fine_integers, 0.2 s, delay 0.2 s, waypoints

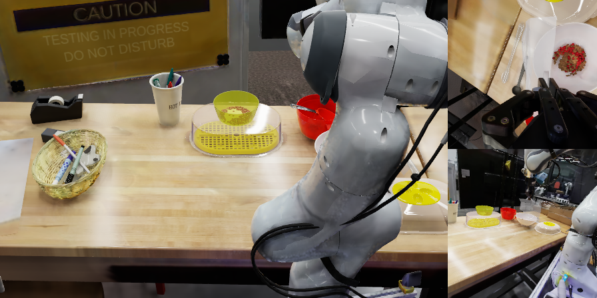R 408 -271 216, 6 -37 -93, -17 91 -37, 8. Camera -654 353 917, 78 -21 -59, -26 -97 0
40807,-27086,21600,-2762,30498,-5945,842

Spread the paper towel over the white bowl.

38812,-19118,17241,-2680,30924,-3387,0
